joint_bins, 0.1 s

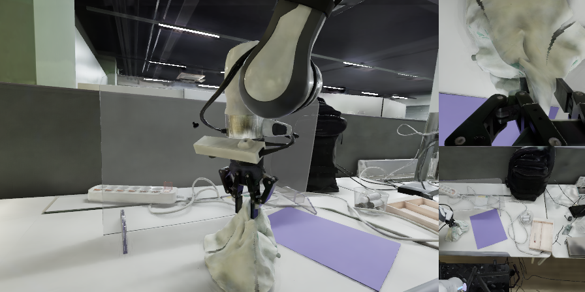R joints -10 11 18 -146 -28 158 94, 458 69 106, 7 -11 -99, 87 50 0, 37. Camera 47 317 297, 92 -39 -10, -38 -92 5

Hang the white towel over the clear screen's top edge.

129 128 127 128 130 127 126 0
